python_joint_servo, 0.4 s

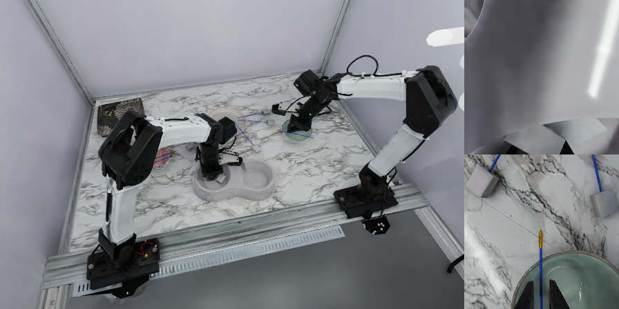R joints 24 89 57 -40 -12 -33, 292 -236 87, 22 31 -92, 85 -53 2, 13. L joints -56 117 82 -56 -1 34, 210 95 25, 1 3 -100, -100 0 -1, 31. Camera -263 151 768, 58 -16 -80, -27 -96 0
right.servo_j([0.415, 1.549, 1.002, -0.694, -0.204, -0.572])
right.gripper.move(0.013)
left.servo_j([-0.970, 2.048, 1.432, -0.983, -0.012, 0.593])
left.gripper.move(0.031)

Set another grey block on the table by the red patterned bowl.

left.servo_j([-0.963, 1.798, 1.385, -0.991, -0.008, 0.593])
left.gripper.move(0.017)
